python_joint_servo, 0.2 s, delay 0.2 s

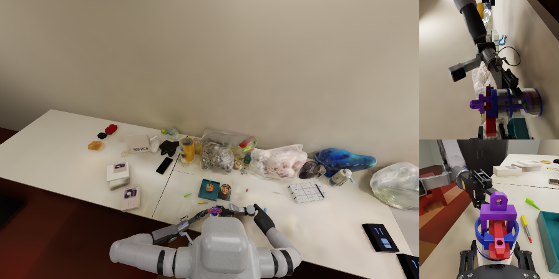R joints 8 37 -40 -85 23 -14 56, 302 10 48, 0 97 -26, 100 0 0, 62. L joints -22 64 87 -99 54 0 47, 293 76 103, 52 -85 1, 3 0 -100, 27. Camera -42 72 1269, 65 -1 -76, 0 -100 2
right.servo_j([0.134, 0.651, -0.698, -1.484, 0.395, -0.238, 0.974])
right.gripper.move(0.062)
left.servo_j([-0.376, 1.109, 1.514, -1.725, 0.942, 0.003, 0.825])
left.gripper.move(0.027)

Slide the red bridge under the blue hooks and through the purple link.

right.gripper.move(0.051)
left.servo_j([-0.360, 1.151, 1.522, -1.728, 0.949, -0.004, 0.867])
